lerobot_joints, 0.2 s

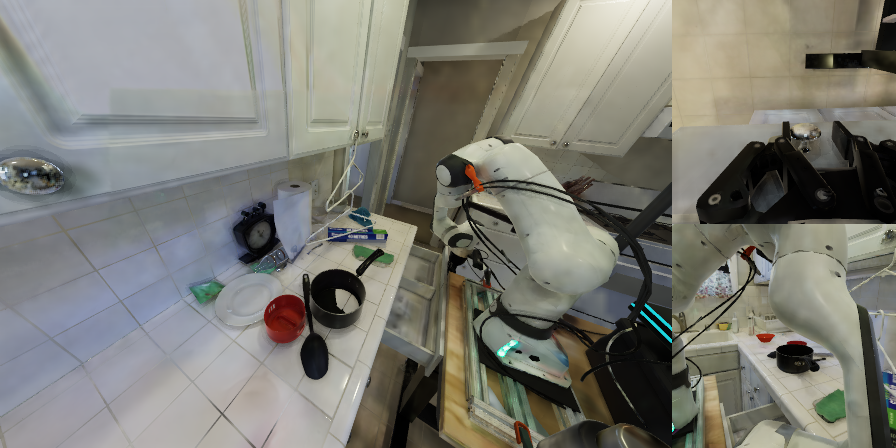R joints -27 51 -32 -132 92 154 -138, 115 -395 -138, 3 0 -100, 0 100 0, 48. Camera 321 561 584, 39 -76 -51, -87 -49 7
{"j1.pos": -27.4, "j2.pos": 51.5, "j3.pos": -31.8, "j4.pos": -132.4, "j5.pos": 92.0, "j6.pos": 153.9, "j7.pos": -137.7, "grip.pos": 55}

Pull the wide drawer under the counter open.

{"j1.pos": -27.4, "j2.pos": 51.1, "j3.pos": -32.1, "j4.pos": -132.2, "j5.pos": 92.4, "j6.pos": 153.8, "j7.pos": -138.7, "grip.pos": 54}
